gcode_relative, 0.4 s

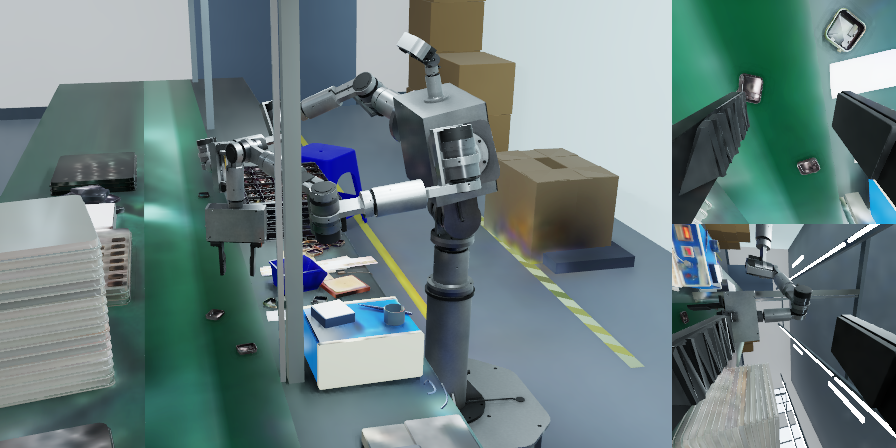R 638 -100 302, -14 96 23, 3 -23 97, 72. L 654 203 129, 1 0 -100, -97 26 -1, 64. Base. Head 0 55. Camera 802 2119 931, -19 -92 -34, -98 20 0

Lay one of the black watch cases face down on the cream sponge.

T2 G91 G1 X56.4 Y-5.9 Z-61.2 A0.2 B0.0 C-13.4 S62.2
M100 (base) 0.4 -0.3 -0.1
